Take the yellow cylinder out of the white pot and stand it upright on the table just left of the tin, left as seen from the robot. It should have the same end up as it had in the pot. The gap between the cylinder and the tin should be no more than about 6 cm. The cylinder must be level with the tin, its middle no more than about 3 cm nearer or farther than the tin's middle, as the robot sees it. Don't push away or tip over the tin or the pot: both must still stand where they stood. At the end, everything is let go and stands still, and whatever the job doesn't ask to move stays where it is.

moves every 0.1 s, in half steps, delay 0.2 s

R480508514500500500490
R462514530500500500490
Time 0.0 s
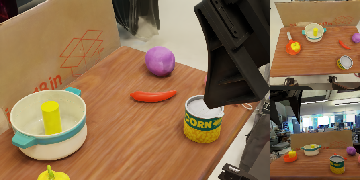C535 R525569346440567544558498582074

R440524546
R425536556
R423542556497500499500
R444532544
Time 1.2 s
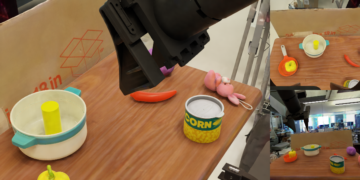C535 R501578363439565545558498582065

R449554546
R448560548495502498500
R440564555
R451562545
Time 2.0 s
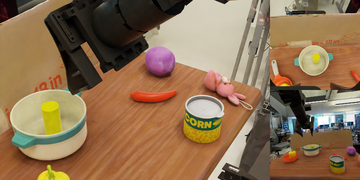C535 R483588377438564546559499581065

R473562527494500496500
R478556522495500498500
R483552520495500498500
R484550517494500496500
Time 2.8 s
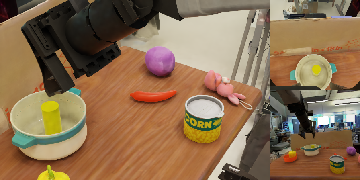C535 R474594383437562547559499581065

R495554512493500495500
R497550508493500495500
R499546507493500495500
R501544506493500495500
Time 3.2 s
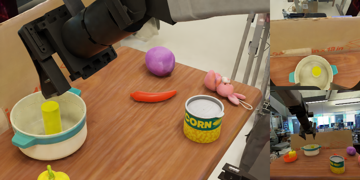C535 R472596384437562547559499581065

R503544505493500495500
R504548504493500495500
R504550504492500493500
R504546503493500495500
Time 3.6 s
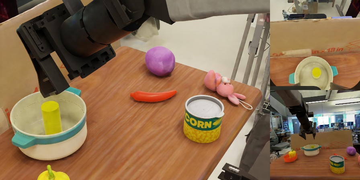C535 R472595385437562547559499581065

R504532500494500496500
R503512496
R500498496
R500496496
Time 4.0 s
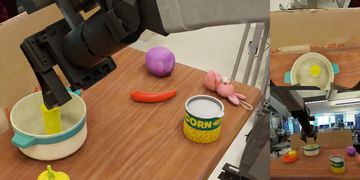C535 R472602386439565545559500580065

R501496497
R501496497
R501496497
R502496499
R502496499
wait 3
R487508511500500500485
R473518522500500500485
R457534535
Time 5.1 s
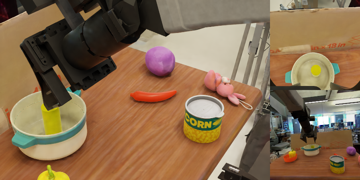C535 R472602385439565545559501581059

R454550539
R470562529496500493500
R487568518495500489500
R496562511496500491500
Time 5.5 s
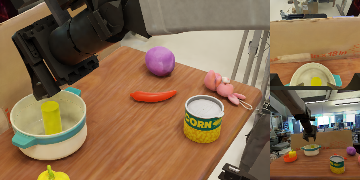C535 R465603390436562546559501581050

R497554508496500493500
R497546508497500495500
R496546511
R496544511
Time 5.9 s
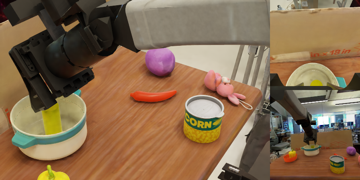C535 R464609391438564545559501581050

R495540512
R495538512
R495540512
R496540511
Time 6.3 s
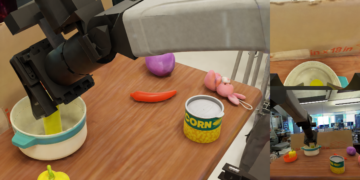C535 R464612392438565545559501581050

R499540507
R501538506
R503536505
R503536505
